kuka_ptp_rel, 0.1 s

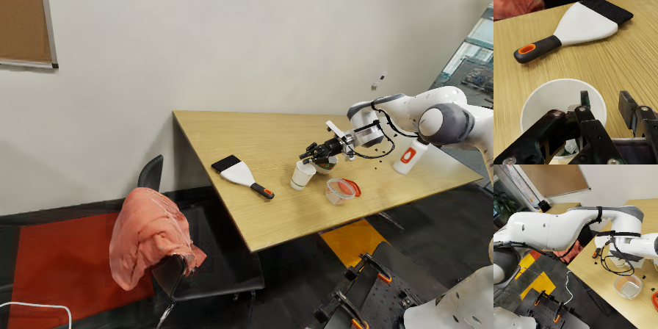R joints -39 59 -8 -75 62 103 49, 614 -327 120, 43 70 -57, 82 -57 -8, 35. Camera 287 632 671, 43 -70 -57, -69 -66 28

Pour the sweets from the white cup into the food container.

GRIP(31.6)
